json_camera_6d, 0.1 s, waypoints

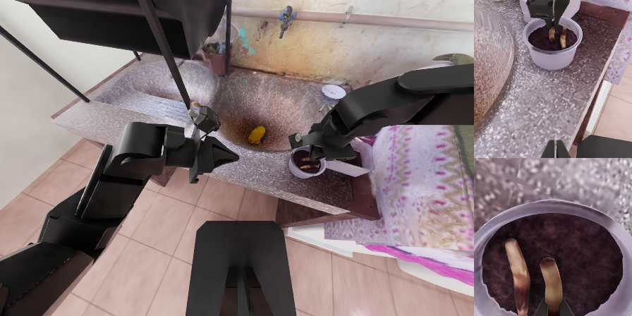R 226 -1 389, 0 49 87, -7 -87 49, 6. L -7 0 299, 87 10 49, 17 86 -48, 1. Base. Camera 398, 0 -50 -87
{"right": {"position": [0.226, -0.001, 0.389], "rotation": [-0.998, 0.059, -0.033, -0.068, -0.868, 0.492], "gripper": 0.006}, "left": {"position": [-0.007, 0.000, 0.299], "rotation": [0.465, -0.500, -0.731, 0.170, 0.861, -0.480], "gripper": 0.001}, "base": [0.000, 0.000, 0.000]}

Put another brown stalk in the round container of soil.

{"right": {"position": [0.224, -0.002, 0.392], "rotation": [-0.998, 0.048, -0.028, -0.055, -0.874, 0.482], "gripper": 0.003}, "left": {"position": [-0.007, 0.000, 0.298], "rotation": [0.461, -0.499, -0.734, 0.170, 0.861, -0.479], "gripper": 0.001}, "base": [0.000, 0.000, 0.000]}
